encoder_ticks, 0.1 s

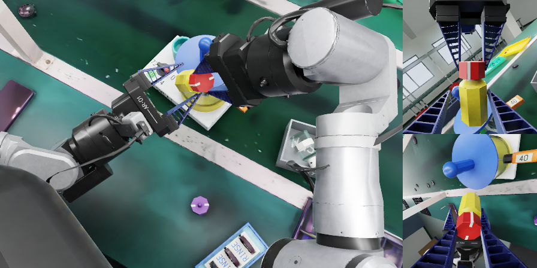R joints -88 -14 42 -49 -95 85 -46, 389 156 267, -19 59 -79, 0 -80 -60, 38. L joints 9 45 -43 -118 -102 49 4, 378 187 233, 97 -17 18, -3 -81 -58, 63. Camera 188 -68 869, 21 24 -95, 75 -66 0
1046,1892,2525,1489,967,3011,1528,38,2151,2557,1556,704,890,2610,2091,63

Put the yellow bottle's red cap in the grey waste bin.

1046,1892,2525,1489,967,3011,1528,26,2041,2589,1483,935,652,2750,1791,64
